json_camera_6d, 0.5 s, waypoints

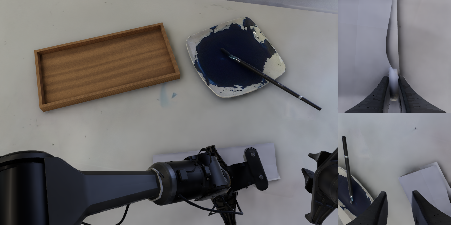R 278 102 508, 5 -13 99, -34 93 14, 25. L 131 172 608, 32 33 89, 18 90 -40, 9. Camera 644, 0 -40 -92
{"right": {"position": [0.278, 0.102, 0.508], "rotation": [0.939, 0.343, -0.006, -0.339, 0.930, 0.142], "gripper": 0.025}, "left": {"position": [0.131, 0.172, 0.608], "rotation": [0.929, -0.291, -0.229, 0.181, 0.897, -0.403], "gripper": 0.009}}

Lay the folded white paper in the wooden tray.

{"right": {"position": [0.277, 0.102, 0.508], "rotation": [0.938, 0.345, -0.006, -0.341, 0.929, 0.142], "gripper": 0.026}, "left": {"position": [0.098, 0.105, 0.541], "rotation": [0.929, -0.290, -0.229, 0.182, 0.899, -0.399], "gripper": 0.000}}
